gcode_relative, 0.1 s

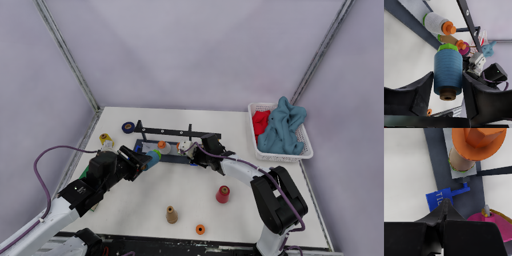R 382 -50 65, 41 61 -67, 91 -25 33, 0. L 279 140 204, 82 -31 -48, 29 -50 82, 52. Camera -73 -54 849, 63 3 -77, 5 -100 0

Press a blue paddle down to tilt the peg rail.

T1 G91 G1 X-0.1 Y-0.3 Z0.1
T2 G91 G1 X3.6 Y6.6 Z-0.2 A-0.5 B2.9 C2.8 S11.7
